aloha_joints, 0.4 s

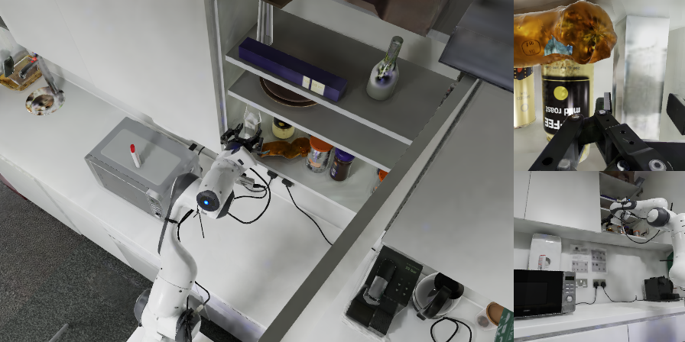R joints 9 -1 -3 -67 12 143 -12, 664 98 760, 95 23 -22, -24 97 -1, 59. Camera -42 -391 1862, 45 29 -85, 56 -83 1
[0.163, -0.021, -0.055, -1.167, 0.215, 2.490, -0.206, 0.67]

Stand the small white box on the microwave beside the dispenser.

[0.160, 0.036, -0.059, -1.084, 0.227, 2.471, -0.203, 0.67]
